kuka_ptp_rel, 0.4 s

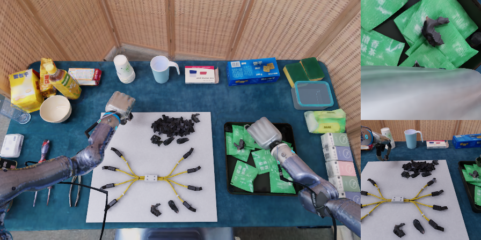R joints 35 -79 16 -67 -89 30 -26, 469 -322 36, 0 0 -100, 80 60 0, 66, tips -27 79 130, -38 136 140, -48 81 99, -53 75 77, -67 75 62. L joints -70 -90 -14 -66 7 36 66, 549 185 59, 0 0 -100, 95 -30 0, 40, tips 0 86 125, 16 122 147, 21 86 90, 34 80 75, 51 84 68. Camera 222 -29 840, 37 1 -93, 1 -100 0

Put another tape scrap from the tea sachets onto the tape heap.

R: PTP_REL {A1 0.37, A2 -0.69, A3 -0.12, A4 0.90, A5 0.21, A6 -0.40, A7 0.11}
R: GRIP(48.4)
R: SET_thumb({thumb_x 0.9, thumb_y 3.2, thumb_z -2.9})
R: SET_index({index_x -0.4, index_y -6.8, index_z -0.4})
L: PTP_REL {A1 -4.38, A2 -4.15, A3 -0.01, A4 6.78, A5 0.31, A6 -4.76, A7 0.66}
L: GRIP(30.6)
